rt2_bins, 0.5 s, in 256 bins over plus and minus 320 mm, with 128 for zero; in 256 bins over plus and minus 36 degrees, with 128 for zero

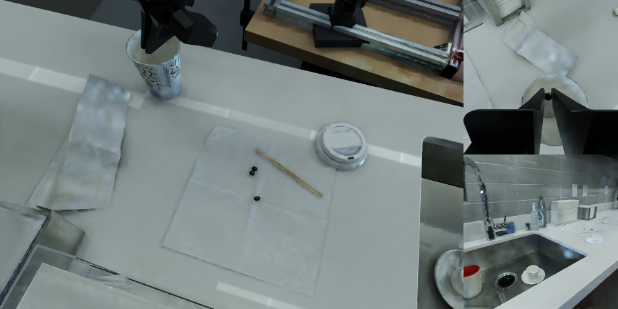R 322 -432 127, 35 -47 -81, -81 -58 -1, 7. Camera 720 -320 516, -46 3 -89, 3 100 2

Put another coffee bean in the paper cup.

0 127 125 119 135 133 128 241
